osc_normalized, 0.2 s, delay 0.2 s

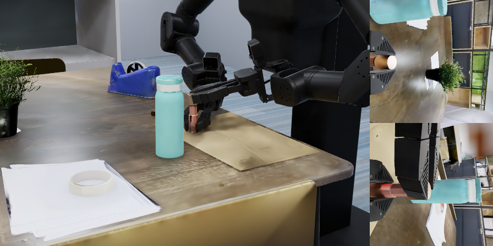R 293 13 29, 72 62 -30, 65 -76 0, 25. L 281 9 109, 89 -37 -25, -38 -92 1, 26. Camera 1021 1168 462, -50 -82 -30, -85 52 0

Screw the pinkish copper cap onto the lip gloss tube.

[0.000, 0.000, -0.001, 0.000, 0.000, 0.000, 0.63, 0.001, 0.002, 0.002, 0.000, 0.000, 0.000, 1.00]
